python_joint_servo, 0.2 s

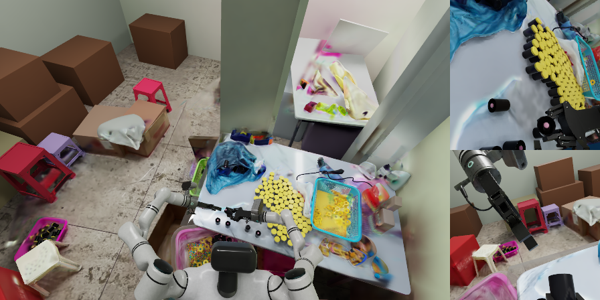R joints 33 104 -105 -49 -68 -61 96, 399 -14 121, 22 88 -42, 91 -33 -23, 28. L joints -40 -86 109 62 69 68 -170, 396 68 182, 11 -79 -60, -30 -60 74, 48. Camera -114 29 1328, 63 1 -78, 5 -100 3
right.servo_j([0.583, 1.817, -1.838, -0.847, -1.185, -1.061, 1.668])
right.gripper.move(0.028)
left.servo_j([-0.691, -1.494, 1.909, 1.083, 1.204, 1.185, -2.971])
left.gripper.move(0.048)

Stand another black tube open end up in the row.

right.servo_j([0.592, 1.828, -1.823, -0.816, -1.165, -1.079, 1.644])
right.gripper.move(0.000)
left.servo_j([-0.704, -1.483, 1.933, 1.062, 1.175, 1.181, -3.213])
left.gripper.move(0.050)
